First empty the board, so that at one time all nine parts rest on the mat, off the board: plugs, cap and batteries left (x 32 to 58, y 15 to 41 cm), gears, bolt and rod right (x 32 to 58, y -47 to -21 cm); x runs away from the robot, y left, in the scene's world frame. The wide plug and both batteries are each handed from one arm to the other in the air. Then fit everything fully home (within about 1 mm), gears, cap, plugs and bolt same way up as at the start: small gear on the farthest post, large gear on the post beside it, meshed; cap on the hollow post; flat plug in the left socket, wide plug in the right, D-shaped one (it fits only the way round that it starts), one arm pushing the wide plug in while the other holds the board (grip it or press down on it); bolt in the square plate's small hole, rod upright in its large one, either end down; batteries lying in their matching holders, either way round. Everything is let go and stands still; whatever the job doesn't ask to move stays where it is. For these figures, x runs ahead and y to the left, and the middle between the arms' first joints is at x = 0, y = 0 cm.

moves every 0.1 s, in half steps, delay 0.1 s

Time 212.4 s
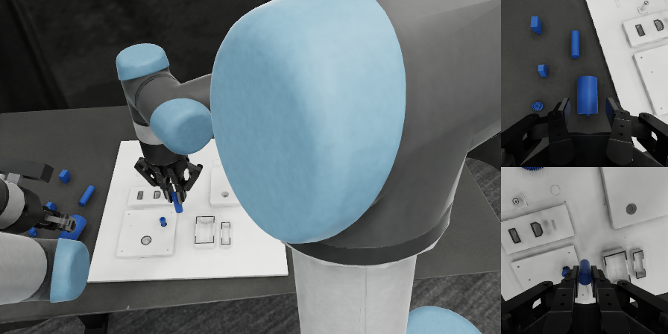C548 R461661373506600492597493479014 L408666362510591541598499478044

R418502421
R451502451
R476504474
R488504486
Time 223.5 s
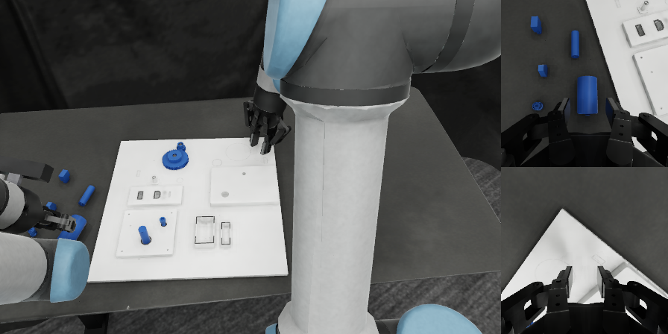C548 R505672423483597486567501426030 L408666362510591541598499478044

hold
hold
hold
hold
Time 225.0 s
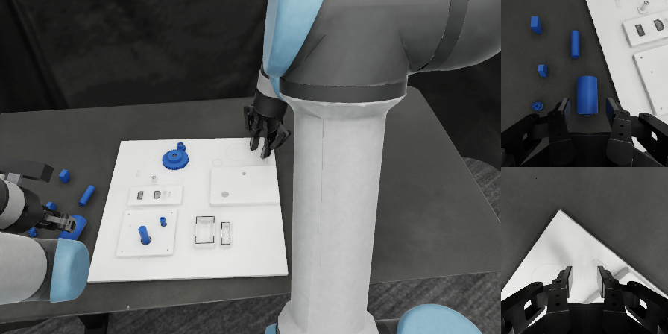C548 R505676422483597485567501426030 L408666362510591541598499478044

R500508500
R500508500
R500508500
R500506500
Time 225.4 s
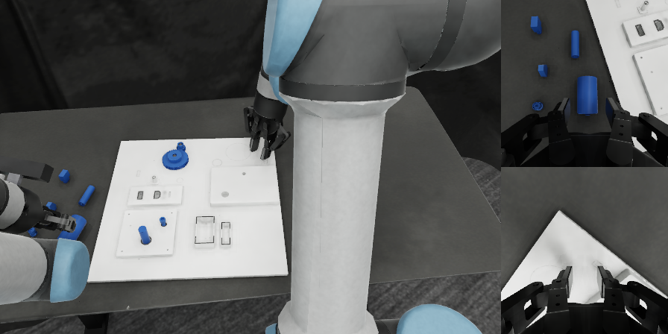C548 R505677422483597485567501426030 L408666362510591541598499478044

R500506500
R500506500
R500504500
R500504500
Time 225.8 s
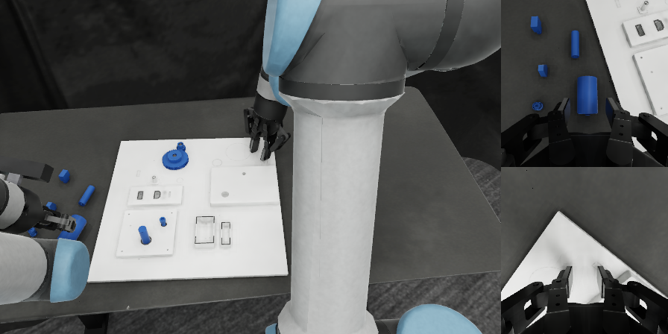C548 R505678422483597485567501426030 L408666362510591541598499478044

hold
hold
R500502500
hold
hold
hold
R500502500
hold
hold
hold
R500504500
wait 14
L499502508498500502500
L493504529491498503500
L486506561485498504500
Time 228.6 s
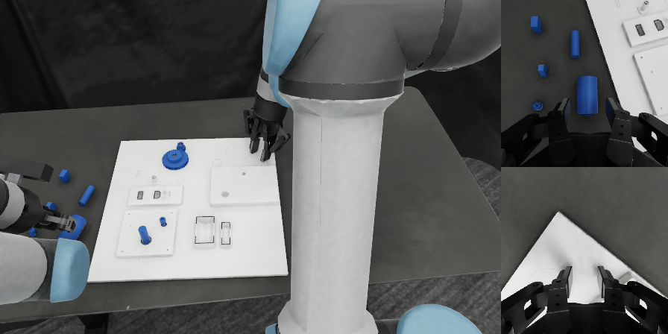C548 R505678423483597486567501426030 L408666363510591541598499478044

L476510597477498506500
L466512628468498509500
L455516651460500510500
L447518661456500511500
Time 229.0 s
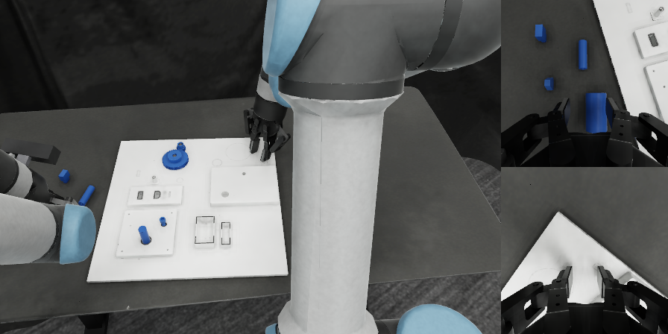C548 R505678423483597486567501426030 L406667373507594533598500479044

L442518663454500511500
L440518652454500511500
L443518634458500509500
L449514611463500506500
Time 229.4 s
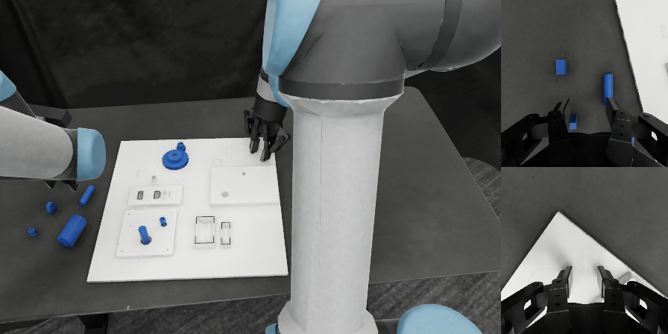C548 R505678423483597486567501426030 L400669392503599514598500479044

L460512581473500506500
L471508552481500503500
L481504529489500502500
L489502516494500501500
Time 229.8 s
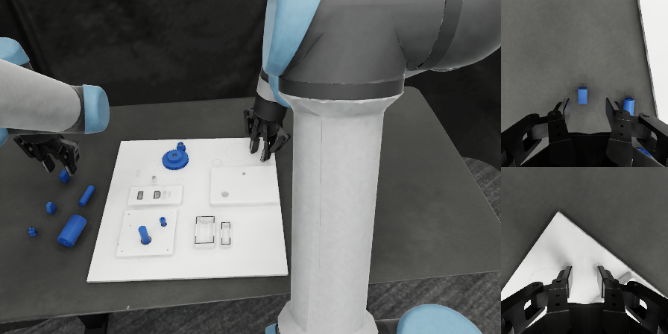C548 R505678423483597486567501426030 L395671403501600502598500479044

L492502509
L495502505
L495502503
hold
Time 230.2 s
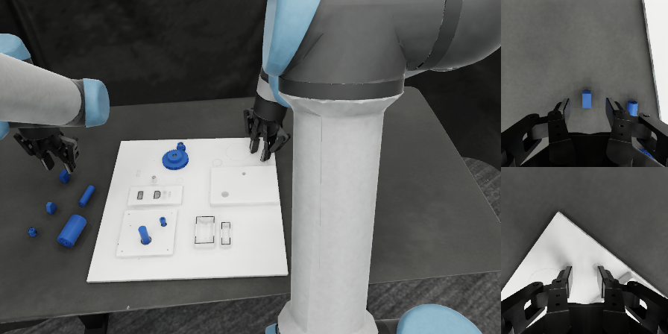C548 R505678423483597486567501426030 L394671404501600500598499479044

hold
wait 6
L502512498
L502534498
L502546498
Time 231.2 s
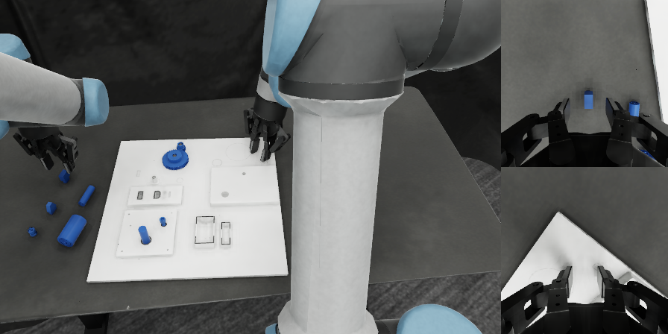C548 R505678423483597486567501426030 L394671405500600500598500479044

L503542496
L503530496
L501518496
L501512496
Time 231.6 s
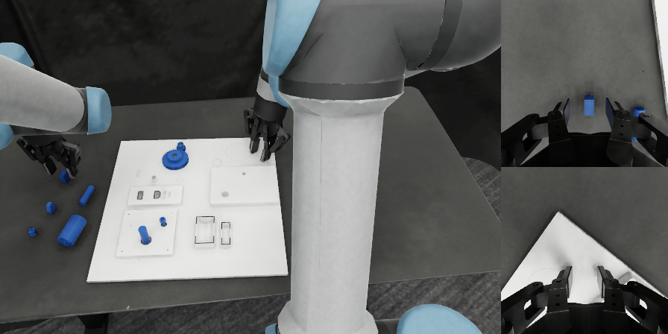C548 R505678423483597486567501426030 L394676405500600500598500479044

L503508496
L503506496
L503504496
L503502496
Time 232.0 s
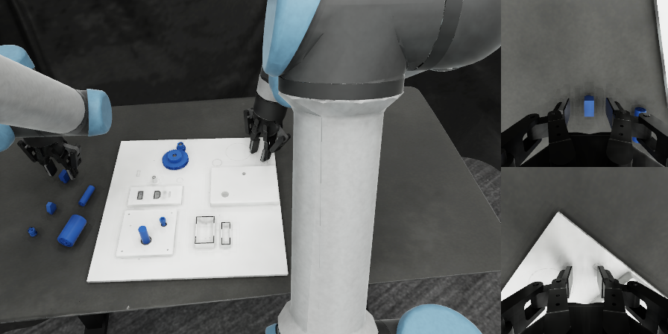C548 R505678423483597486567501426030 L394677404500600500598500479044

L502502498
hold
hold
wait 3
L500500500500500500470
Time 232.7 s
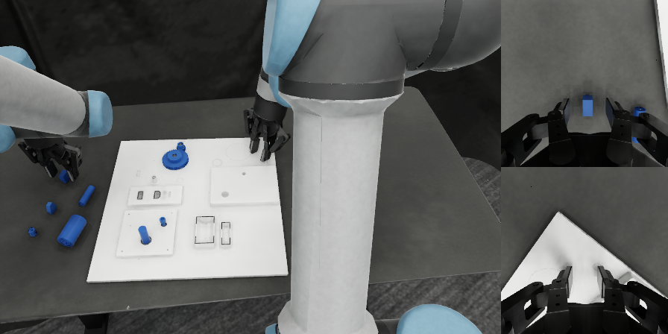C548 R505678423483597486567501426030 L394677404500600500598499479044

L500500500500500500470
L500500500500500500460
L500500500500500500460
L500500500500500500471
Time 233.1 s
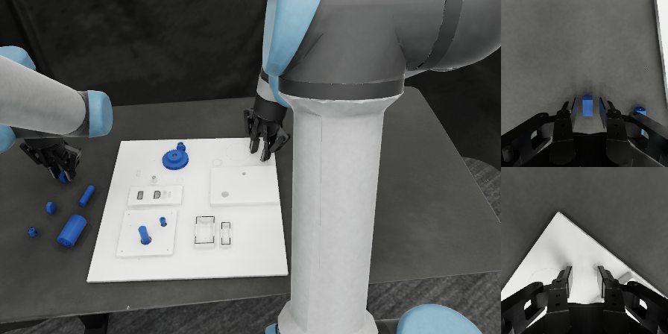C548 R505678423483597486567501426030 L394677404500600500598499479022

L500500500500500500485
L500498500500500500489
L500498500500500500489
L500498500500500500489
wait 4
L500486500
L500474500
L500464500
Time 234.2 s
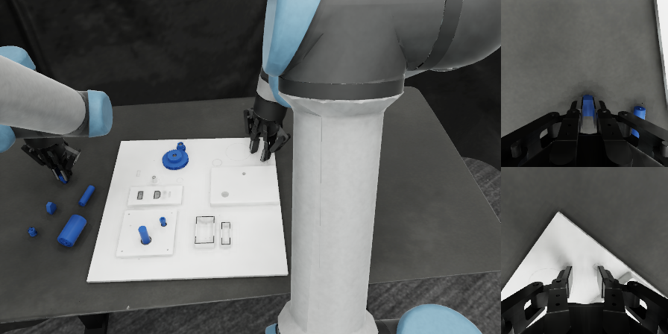C548 R505678423483597486567501426030 L394677404500600499598499479011

L500454502
L499462504
L499472504
L499482506
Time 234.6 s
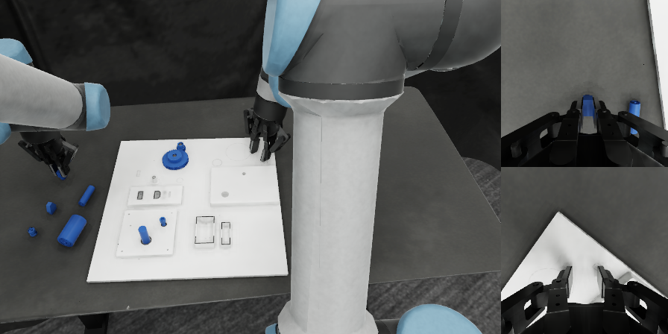C548 R505678423483597486567501426030 L394673403501600499598499479011

L499488506
L499492506
L499494506
L499494504
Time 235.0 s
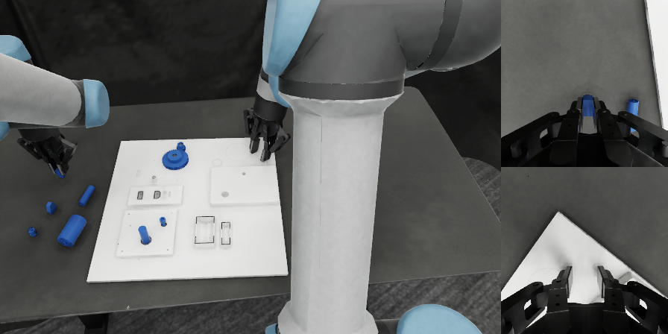C548 R505678423483597486567501426030 L394671403501600499598499479011

L499496504
hold
hold
hold
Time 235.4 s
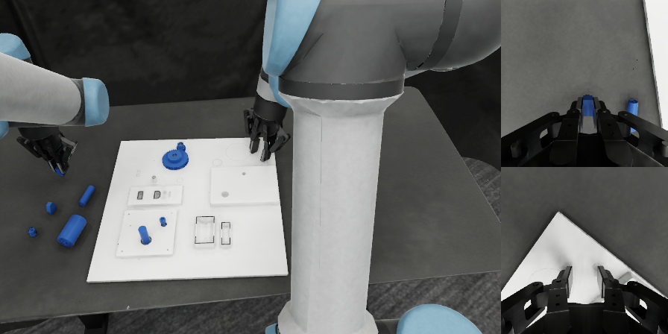C548 R505678423483597486567501426030 L394671404500600500598499479011

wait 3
L508502499
L533500497495496503490
L569500497491492507490
L609500492486486512490
L649498484483480517490
L677494475482478523490
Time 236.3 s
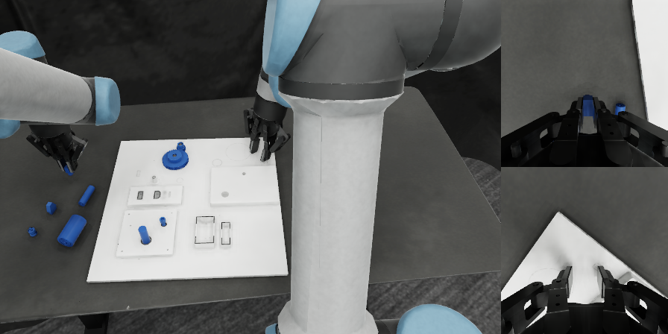C548 R505678423483597486567501426030 L401670404498600497598501482011

L695492461483474530490
L703490451486474534490
L698488442490474537490
L685486436494476537490
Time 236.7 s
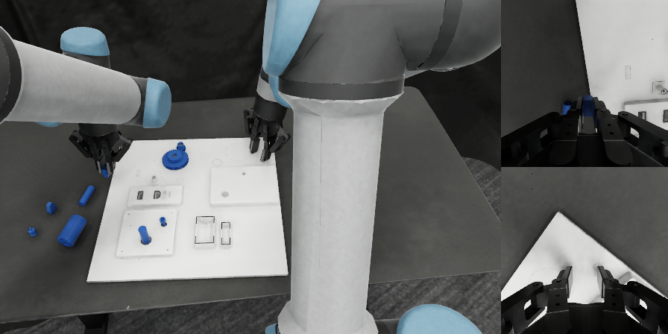C548 R505678423483597486567501426030 L424669401488599489599511492011

L663486436498480536490
L632486441501484531490
L595490451500488524490
L560494465501494516490
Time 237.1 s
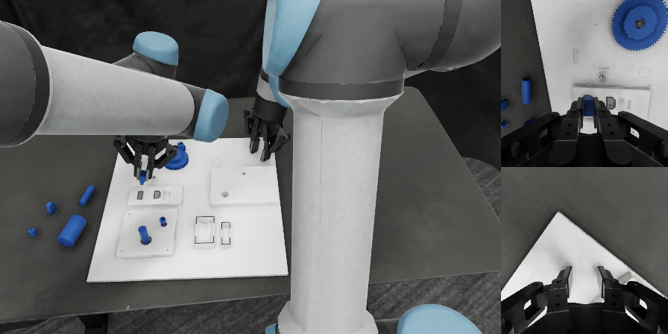C548 R505678423483597486567501426030 L444667395475596486597525500011

L532498477500496510490
L515500484
L506502489
L501502492
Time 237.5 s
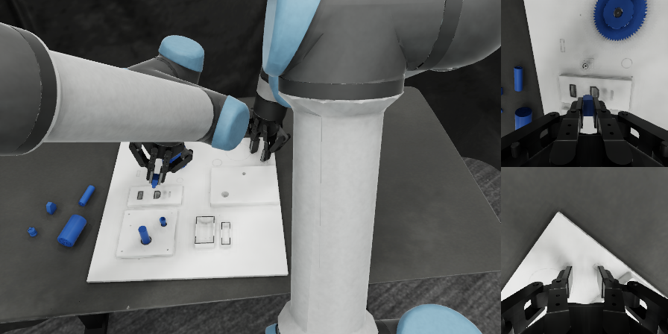C548 R505678423483597486567501426030 L450666392471595487595530503011

L499502494
L499502494
L499502496
hold
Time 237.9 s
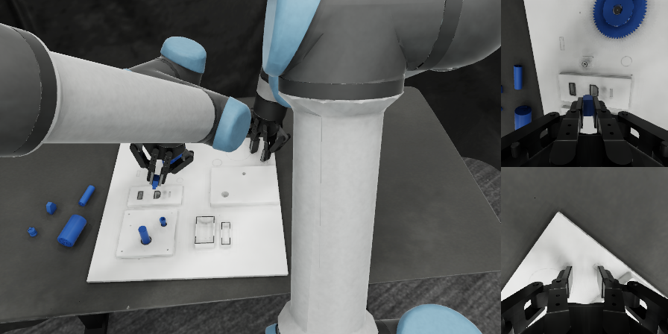C548 R505678423483597486567501426030 L450667391470594486595530503011

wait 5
L500508502
L500514502
L500516502
L498520500
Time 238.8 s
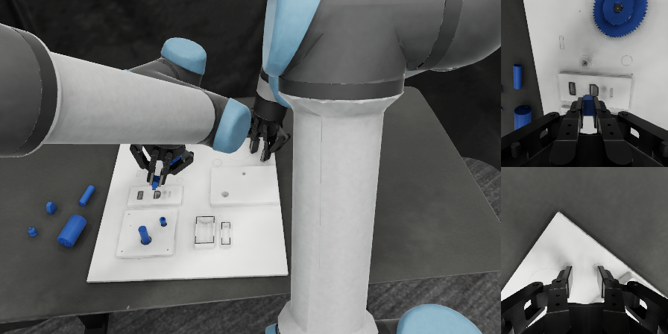C548 R505678423483597486567501426030 L450667391470594486595531503011

L498522500
L498524500
L498524500
L498524500
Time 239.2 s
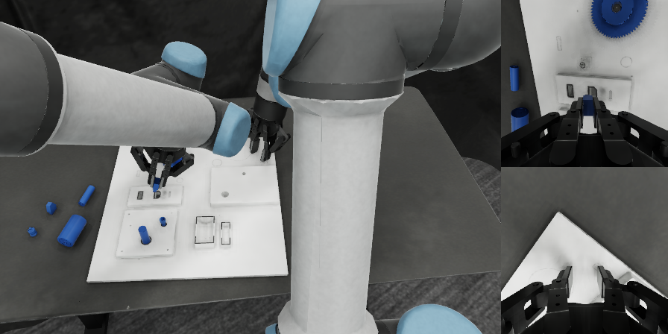C548 R505678423483597486567501426030 L450669391470595487595530503011

L498522500
L498520500
L498518500
L498516500
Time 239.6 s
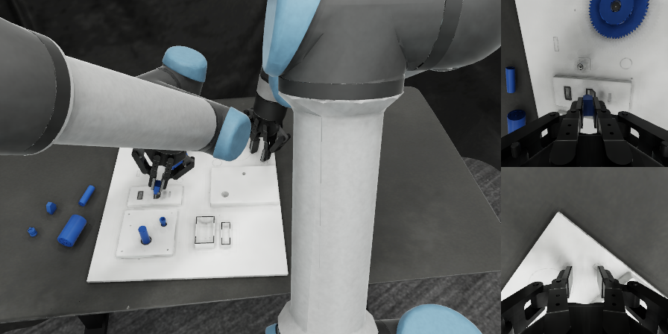C548 R505678423483597486567501426030 L450671391470595487595530503011

L498516498
L498514498
L498512500
L498510500
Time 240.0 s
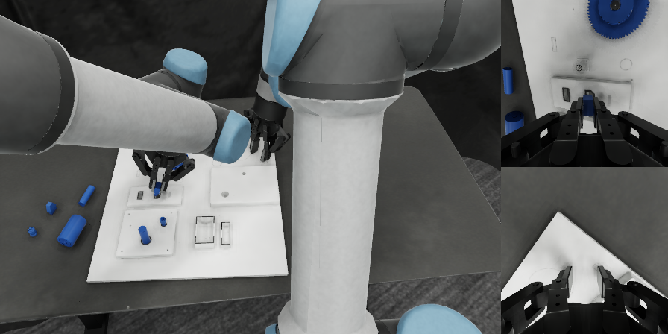C548 R505678423483597486567501426030 L450672391470595487595530503011

L500508502
L499508504
L501506504
L503506505500500498490
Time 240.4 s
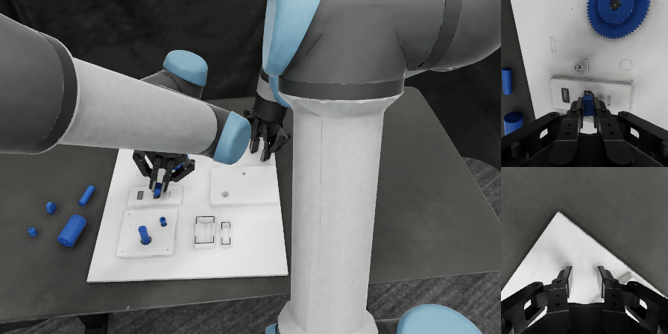C548 R505678423483597486567501426030 L450673391470594486595531503011

L503504505
L504504503504500490490
L502504500506500487490
L500504500507500481490
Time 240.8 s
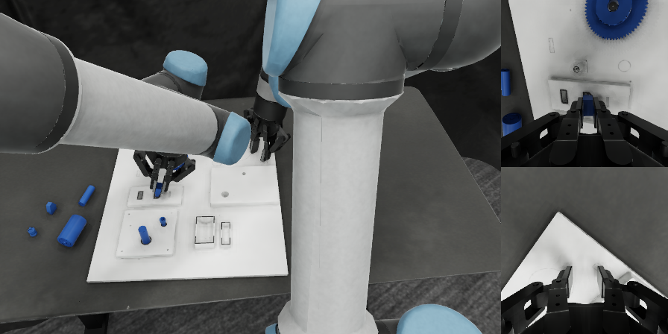C548 R505678423483597486567501426030 L451673392471595487596529503011

L498504500510500479490
L498502500507500481490
L498502500507500481490
L498502500507500483490
